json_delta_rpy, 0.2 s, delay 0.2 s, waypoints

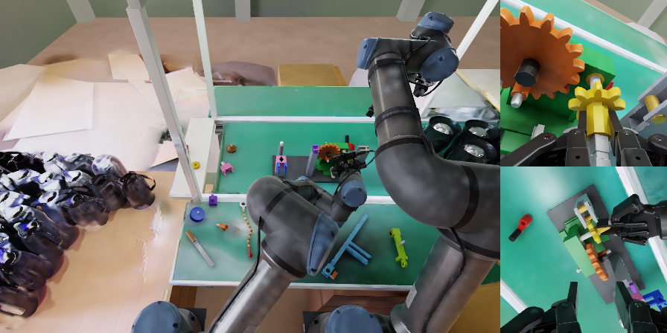R 658 -413 359, 9 17 -98, -87 49 1, 36. L 630 -388 114, 87 -24 -44, -2 -89 45, 21. Camera -85 -1 914, 65 2 -76, 3 -100 -1

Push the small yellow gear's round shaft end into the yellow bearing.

{"right": {"position": {"x": -0.2, "y": -0.7, "z": -0.2}, "rotation": {"roll": 0.0, "pitch": 0.1, "yaw": 0.0}}, "left": {"position": {"x": 2.8, "y": 0.5, "z": 0.0}, "rotation": {"roll": 0.1, "pitch": -0.1, "yaw": 0.0}, "grip": 0.00}}
